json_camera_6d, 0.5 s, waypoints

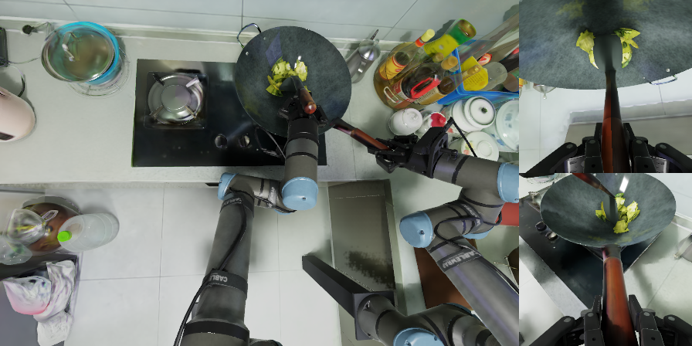R 363 -84 688, -54 -37 75, 71 -68 18, 37. L 123 -216 615, 10 -87 48, -96 -21 -17, 29. Camera 848, 10 -14 -98
{"right": {"position": [0.363, -0.084, 0.688], "rotation": [-0.448, -0.630, -0.635, 0.709, -0.683, 0.177], "gripper": 0.037}, "left": {"position": [0.123, -0.216, 0.615], "rotation": [-0.245, 0.442, 0.863, -0.964, -0.207, -0.168], "gripper": 0.029}}

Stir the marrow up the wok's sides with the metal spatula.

{"right": {"position": [0.363, -0.084, 0.688], "rotation": [-0.448, -0.629, -0.635, 0.709, -0.683, 0.177], "gripper": 0.000}, "left": {"position": [0.130, -0.282, 0.569], "rotation": [-0.262, 0.714, 0.649, -0.962, -0.247, -0.117], "gripper": 0.000}}
